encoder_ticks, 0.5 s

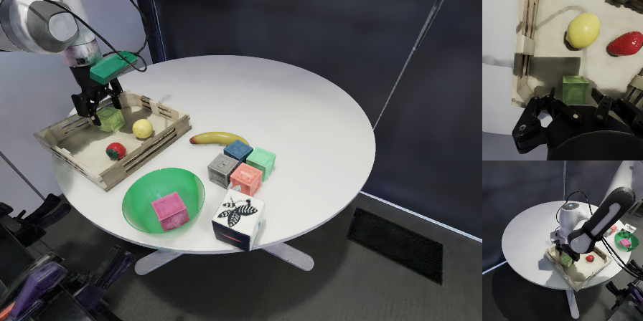R joints 16 34 5 -119 -6 155 -79, 536 213 39, 0 0 -100, -96 -27 0, 88. Camera 242 -436 446, 61 37 -70, 53 -85 1
2228,2440,2108,691,1982,3808,1148,88

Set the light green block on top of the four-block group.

2230,2444,2106,694,1981,3807,1146,88
